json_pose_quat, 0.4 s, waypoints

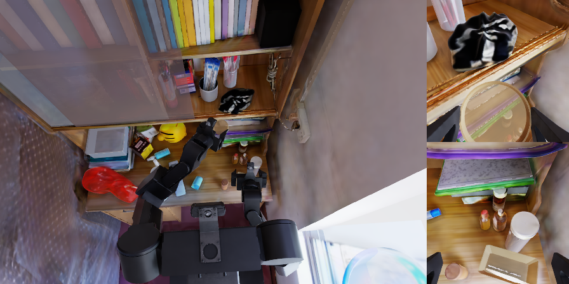R 323 -172 285, 81 -6 -59, -7 -100 1, 99. L 449 -58 472, 73 -58 -37, -62 -78 0, 62. Camera -47 -24 1391, 43 -1 -90, -6 -100 -2
{"right": {"position": [0.323, -0.172, 0.285], "rotation": [0.020, 0.890, -0.032, 0.454], "gripper": 0.099}, "left": {"position": [0.449, -0.058, 0.472], "rotation": [0.185, 0.782, -0.273, 0.528], "gripper": 0.062}}

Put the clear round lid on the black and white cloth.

{"right": {"gripper": 0.100}, "left": {"position": [0.449, -0.058, 0.535], "rotation": [0.187, 0.762, -0.245, 0.569], "gripper": 0.056}}
